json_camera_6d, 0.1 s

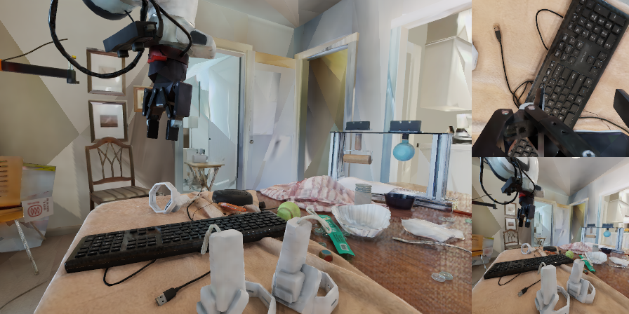R -145 -37 491, -10 99 4, -70 -10 71, 75. Camera 246, 2 -100 -9
{"arm": {"position": [-0.145, -0.037, 0.491], "rotation": [-0.707, -0.038, -0.706, -0.701, -0.097, 0.707], "gripper": 0.075}}

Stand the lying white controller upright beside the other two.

{"arm": {"position": [-0.150, -0.031, 0.540], "rotation": [-0.678, -0.040, -0.734, -0.728, -0.101, 0.678], "gripper": 0.075}}
